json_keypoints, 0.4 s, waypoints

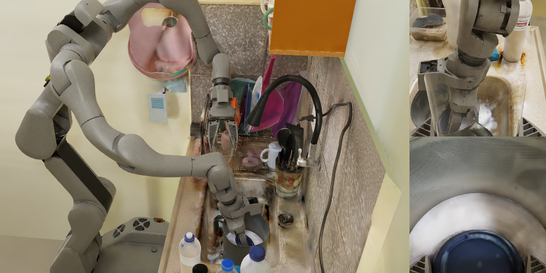R 591 -262 62, 27 8 -96, 25 -97 -1, 85. L 490 -94 367, 9 -76 -64, -99 -12 0, 75. Camera 553 -1302 1246, -9 82 -56, 99 11 0
{"right": {"points": [558.5, -271.2, 177.2, 578.2, -210.7, 62.7, 604.5, -312.8, 61.8]}, "left": {"points": [478.6, -2.9, 443.9, 442.8, -100.2, 367.0, 536.9, -88.7, 367.2]}}

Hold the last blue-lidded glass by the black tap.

{"right": {"points": [557.2, -273.2, 176.1, 581.3, -233.0, 60.9, 597.5, -296.0, 60.7]}, "left": {"points": [478.5, -2.9, 444.0, 463.0, -97.7, 367.1, 516.7, -91.1, 367.1]}}
